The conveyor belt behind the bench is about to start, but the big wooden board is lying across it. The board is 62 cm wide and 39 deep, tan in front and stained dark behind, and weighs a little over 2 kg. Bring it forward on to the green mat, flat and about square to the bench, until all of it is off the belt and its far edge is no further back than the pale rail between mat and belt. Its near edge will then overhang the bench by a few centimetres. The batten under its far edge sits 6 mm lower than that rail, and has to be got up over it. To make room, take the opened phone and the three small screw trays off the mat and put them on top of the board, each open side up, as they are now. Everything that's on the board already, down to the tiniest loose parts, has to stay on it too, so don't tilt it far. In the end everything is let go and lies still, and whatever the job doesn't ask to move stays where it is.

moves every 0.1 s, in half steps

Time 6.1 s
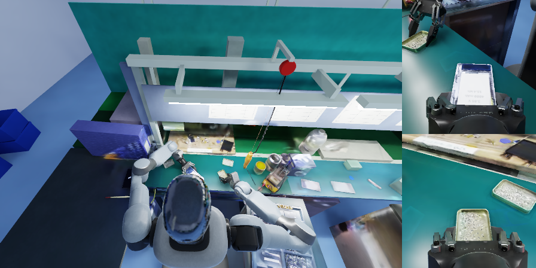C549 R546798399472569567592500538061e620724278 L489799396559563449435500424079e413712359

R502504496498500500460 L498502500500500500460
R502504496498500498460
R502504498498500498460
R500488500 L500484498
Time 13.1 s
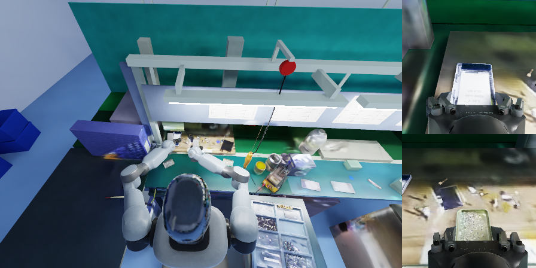C549 R495788465504569572600501494061e561724353 L444788488505563577600500494079e401717352

R502504500
R502504500
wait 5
R500502500500500498540 L500502498500500500525
R500502500500500498540 L500502498500500500525
R498502498500500500537 L500502498500500500522
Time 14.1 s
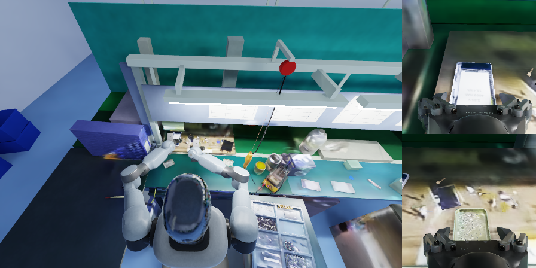C549 R496789465505569572600500494091e560724353 L445789488505563577600500494099e401717352

R494498497500500502519 L500498500500500500508
R494496499500500502505
R496494502
R498496502
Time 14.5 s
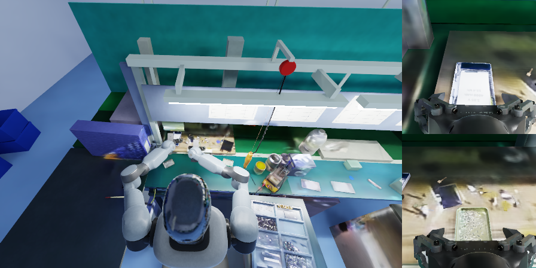C549 R496789465504570572600500494102e561724353 L445789488505563577600500494103e400717351

hold
R499478494 L499484490
R501458486 L500468478
R517454474498500500500 L522462464502494498500
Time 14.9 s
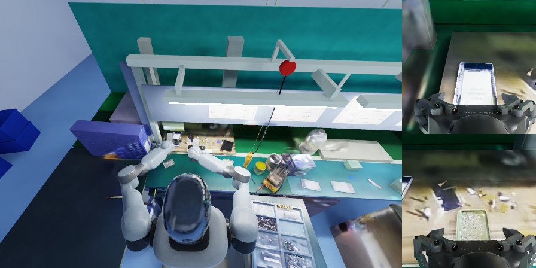C549 R496784462505570571600500493102e563723353 L443785485503563577600501496103e397717350

R537462466 L547466451502492498500
R537472470498502500500 L558480454500496498500
R541486466496504500500 L546486455500492498500
R550498461494504501500 L539490450500486498500
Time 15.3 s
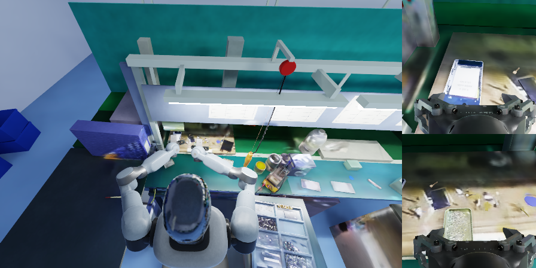C549 R505779456506571570600500490102e572723350 L450781476497563577600501504103e396719348

R566502461494504501500 L552496440498488498500
R540500474 L542496462500494498500
R538498474496502500500 L518494458500492496500e501524486
R551500465494504501500 L492496444498486498500
